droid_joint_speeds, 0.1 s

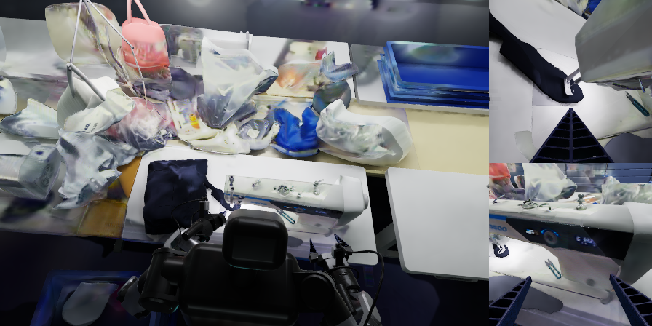R joints 65 -45 -13 -137 5 -16 -46, 243 -314 217, 93 27 -27, 28 -96 -1, 103. L joints 6 31 -25 -113 20 27 49, 381 105 53, 75 -43 -50, -11 -83 55, 0. Camera -154 -4 1401, 52 3 -86, 9 -100 2

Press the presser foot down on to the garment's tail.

[0.00, 0.00, 0.00, 0.00, 0.00, 0.00, 0.00, 0.00, -0.05, -0.03, -0.01, 0.08, -0.01, -0.02, 0.01, 1.00]
